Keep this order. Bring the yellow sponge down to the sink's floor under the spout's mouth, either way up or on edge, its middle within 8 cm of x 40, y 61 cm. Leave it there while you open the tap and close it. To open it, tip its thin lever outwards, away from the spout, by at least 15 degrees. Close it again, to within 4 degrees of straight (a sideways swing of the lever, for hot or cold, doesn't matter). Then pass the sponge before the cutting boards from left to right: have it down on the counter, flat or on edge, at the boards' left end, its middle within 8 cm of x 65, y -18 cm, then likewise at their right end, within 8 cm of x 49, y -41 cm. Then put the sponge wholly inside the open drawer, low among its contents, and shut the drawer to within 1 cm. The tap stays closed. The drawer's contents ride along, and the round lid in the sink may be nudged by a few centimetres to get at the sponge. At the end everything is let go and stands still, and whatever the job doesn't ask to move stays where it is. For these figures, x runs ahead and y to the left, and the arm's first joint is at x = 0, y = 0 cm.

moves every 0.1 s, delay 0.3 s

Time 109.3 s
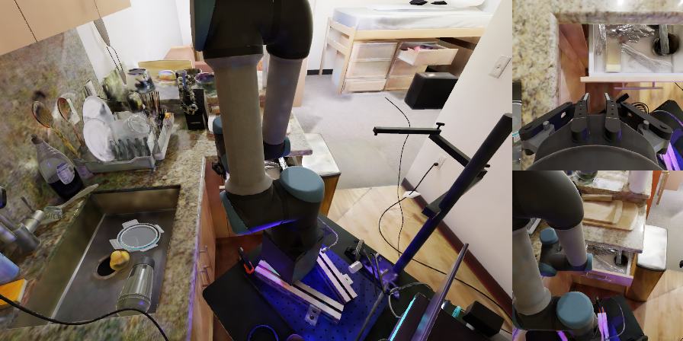C540 R473664440498597524600500510030

R500502501
R499510504
R498522508499500500500
R497534511
R497544512
R497551510498500500500
R499556506
R501558502
R502556497
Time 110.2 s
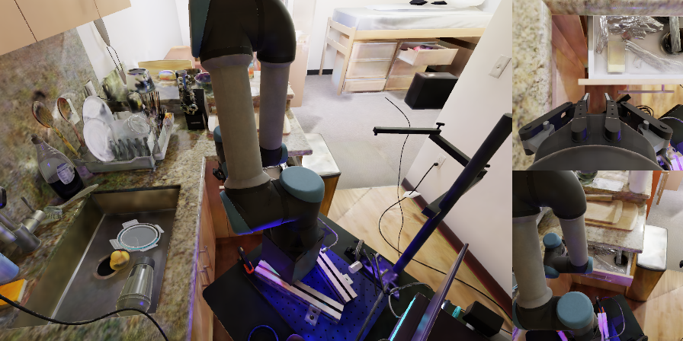C540 R472677444498597524600500510030

R503549495499500500500
R503539494
R502525495
R501512498
R500504500
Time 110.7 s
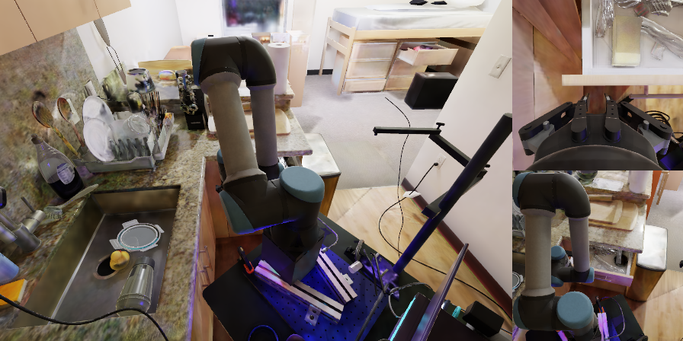C540 R473700443498598522599500510030

hold
hold
hold
hold
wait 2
R500500506
